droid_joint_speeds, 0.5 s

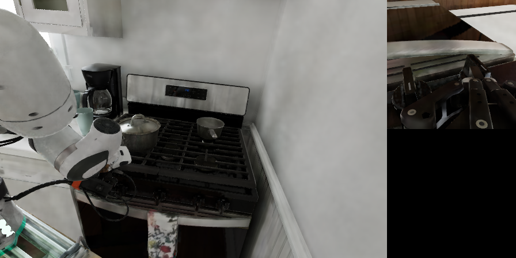R joints -117 40 55 -164 -60 163 -17, 274 -86 -13, 14 39 -91, -27 90 35, 0. Camera -118 -605 525, 85 33 -42, 40 -91 9

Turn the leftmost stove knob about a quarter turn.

[-0.04, 0.04, 0.02, -0.04, -0.01, -0.04, 0.02, 1.00]
